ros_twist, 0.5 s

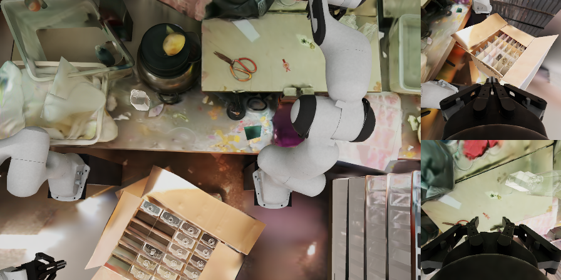R 571 -572 380, -9 5 -99, -33 -94 -2, 60. L -360 335 301, 13 -50 -85, -97 -26 0, 1. Camera -89 -187 1456, 17 1 -99, 4 -100 0

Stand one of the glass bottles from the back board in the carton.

right_twist: {linear: {x: 0.051, y: -0.214, z: -0.011}, angular: {x: 0.02, y: 0.05, z: -0.44}}
right_gripper: {position: 0.060}
left_twist: {linear: {x: 0.000, y: 0.000, z: 0.000}, angular: {x: 0.00, y: 0.00, z: 0.00}}
left_gripper: {position: 0.000}
